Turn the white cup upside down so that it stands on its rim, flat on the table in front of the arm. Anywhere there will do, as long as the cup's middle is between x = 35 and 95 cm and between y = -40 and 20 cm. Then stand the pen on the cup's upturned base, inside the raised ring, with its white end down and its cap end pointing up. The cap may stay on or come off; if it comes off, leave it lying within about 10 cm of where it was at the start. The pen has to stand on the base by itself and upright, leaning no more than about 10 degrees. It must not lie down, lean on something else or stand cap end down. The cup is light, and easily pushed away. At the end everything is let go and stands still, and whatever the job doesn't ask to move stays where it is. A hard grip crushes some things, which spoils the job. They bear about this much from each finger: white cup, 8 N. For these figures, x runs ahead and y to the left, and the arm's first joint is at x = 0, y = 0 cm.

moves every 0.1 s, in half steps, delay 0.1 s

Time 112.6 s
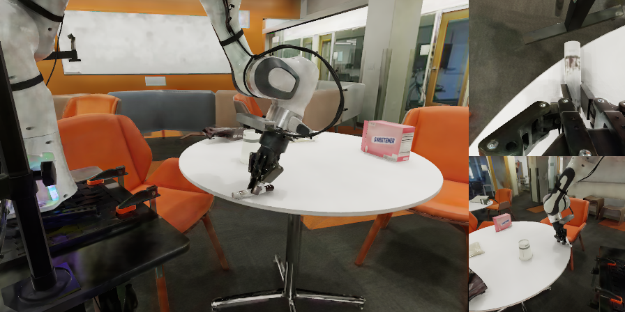C518 R511582425461591482458500591017e456437411

R501482502500502496490
R501462502499504494490
R501428511496510484490
R499398521496516475490
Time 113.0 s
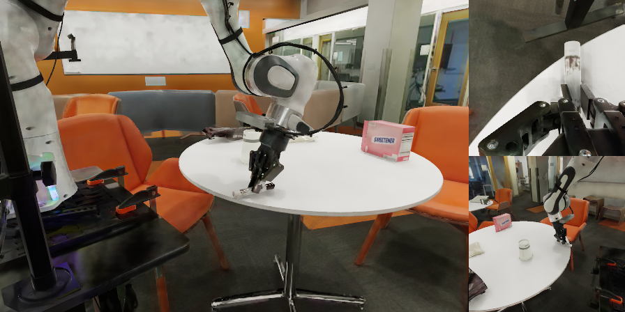C518 R512580425463591483458500591017e454434411

R497382547493524461490
R492376567491530448490
R488380590487536437490
R487388600486540430490
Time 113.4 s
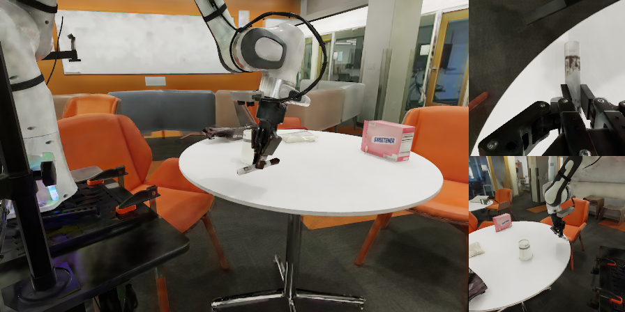C518 R515563435484597484472511595017e440422412

R487400604486544426490
R488432572490534446490
R493438569493534447490
R504458543495526460490
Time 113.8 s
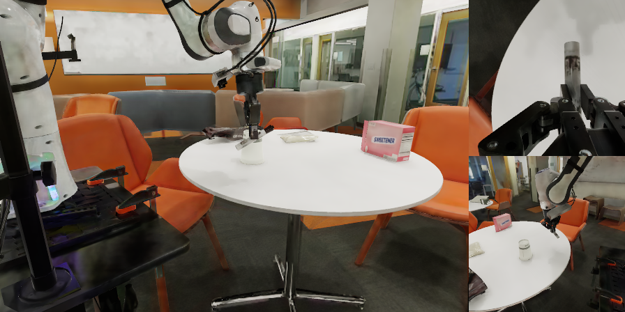C518 R512550450512597479494522597017e426414414

R513456554493530452490
R511464546495526460490
R513456568492530450490
R513462554494526458490
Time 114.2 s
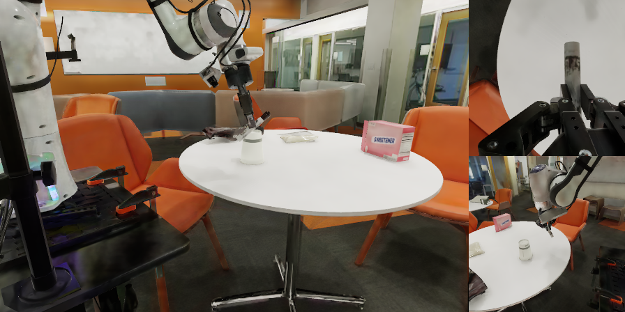C518 R513545458528593475509523597017e421413416

R516456570490534446490
R521462552490528455490
R527454578487536441490
R533458602485544429490
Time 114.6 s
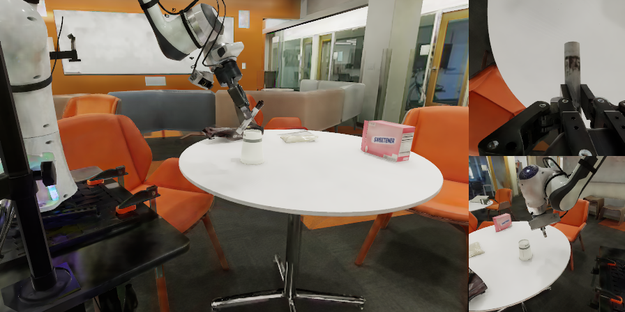C518 R511539468546583467529521593017e419414422

R536462630485550415490
R535484644485548415490
R535506644485544420490
R539526617489534436490
